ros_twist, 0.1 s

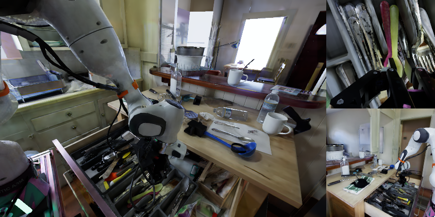R 390 -237 -97, -23 6 -97, 27 96 0, 21. Camera 177 -527 415, 60 66 -45, 75 -66 3

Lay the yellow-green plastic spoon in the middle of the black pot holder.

twist: {linear: {x: -0.026, y: 0.015, z: -0.092}, angular: {x: 0.00, y: 0.00, z: 0.00}}
gripper: {position: 0.020}
